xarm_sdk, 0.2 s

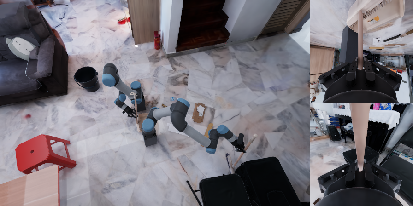R 702 -745 600, 56 -67 -48, -74 -67 8, 18. L -88 -7 272, 59 -72 -38, 76 65 -5, 17. Camera -109 -811 1923, 15 48 -87, 95 -30 0
right.set_servo_cartesian([702.1, -744.8, 600.2, 170.1, -60.9, -39.0])
right.set_gripper_position(183)
left.set_servo_cartesian([-88.2, -6.9, 271.8, -172.4, 67.6, 137.6])
left.set_gripper_position(165)

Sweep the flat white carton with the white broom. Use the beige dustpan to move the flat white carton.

right.set_servo_cartesian([648.1, -670.1, 624.9, 170.1, -61.5, -21.7])
right.set_gripper_position(4)
left.set_gripper_position(4)
